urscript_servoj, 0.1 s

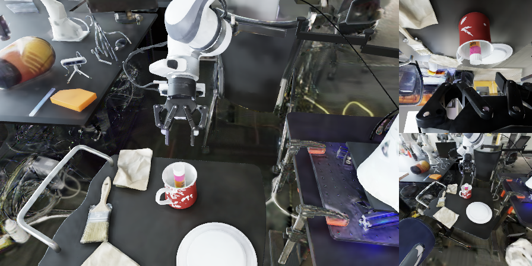R joints -68 46 46 -118 13 127 -128, 508 -51 178, -4 74 -67, -100 -6 1, 60. Camera 396 461 669, 9 -74 -66, -99 -12 0
servoj([-1.1792, 0.8010, 0.8080, -2.0515, 0.2217, 2.2167, -2.2334])
rq_move(81)

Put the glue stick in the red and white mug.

servoj([-1.1744, 0.8009, 0.8014, -2.0464, 0.2205, 2.2140, -2.2374])
rq_move(80)
